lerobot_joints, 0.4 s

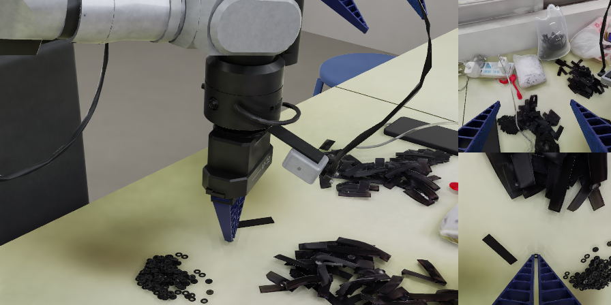R joints -68 -7 71 -66 -59 81 -36, 302 53 15, 1 0 -100, 35 -94 0, 7. L joints 25 36 28 -143 56 58 96, 346 323 238, 80 -21 -56, -26 -97 -1, 103. Camera 829 -537 525, -60 66 -45, 74 67 0
{"right_j1.pos": -68.4, "right_j2.pos": -6.7, "right_j3.pos": 71.4, "right_j4.pos": -66.1, "right_j5.pos": -58.6, "right_j6.pos": 81.3, "right_j7.pos": -36.5, "right_grip.pos": 7, "left_j1.pos": 25.2, "left_j2.pos": 36.4, "left_j3.pos": 27.7, "left_j4.pos": -142.5, "left_j5.pos": 56.0, "left_j6.pos": 57.8, "left_j7.pos": 95.9, "left_grip.pos": 100}

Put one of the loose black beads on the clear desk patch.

{"right_j1.pos": -68.5, "right_j2.pos": -6.7, "right_j3.pos": 71.4, "right_j4.pos": -65.5, "right_j5.pos": -59.2, "right_j6.pos": 81.2, "right_j7.pos": -37.0, "right_grip.pos": 21, "left_j1.pos": 25.2, "left_j2.pos": 36.4, "left_j3.pos": 27.7, "left_j4.pos": -142.5, "left_j5.pos": 56.0, "left_j6.pos": 57.8, "left_j7.pos": 95.9, "left_grip.pos": 100}
